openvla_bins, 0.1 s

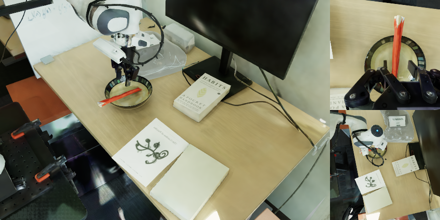R -166 -116 1108, -16 77 62, -72 -52 46, 51. Camera 861, 0 -69 -73

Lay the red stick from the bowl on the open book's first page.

128 127 129 128 128 128 150
